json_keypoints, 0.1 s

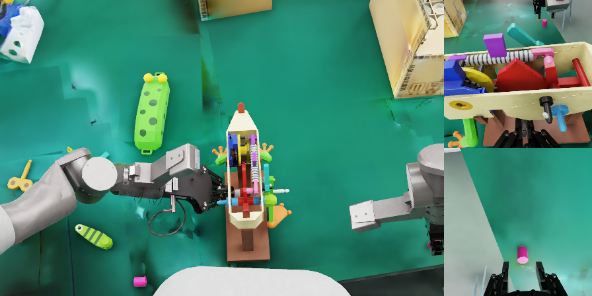R 313 -362 50, -3 -26 -96, 100 -8 -1, 38. L 410 21 93, 4 -87 -49, -100 1 -8, 6. Camera 7 -6 1010, 48 3 -88, -4 -100 -6
{"right": {"points": [316.7, -330.9, 166.1, 284.3, -359.8, 50.6, 342.0, -364.7, 50.1]}, "left": {"points": [405.6, 124.9, 152.4, 396.7, 20.7, 92.0, 423.1, 20.6, 94.2]}}

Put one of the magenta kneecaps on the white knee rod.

{"right": {"points": [316.6, -330.9, 165.8, 283.9, -359.7, 50.3, 341.9, -364.7, 49.8]}, "left": {"points": [405.6, 125.1, 152.3, 399.7, 20.9, 92.3, 419.6, 20.7, 93.9]}}
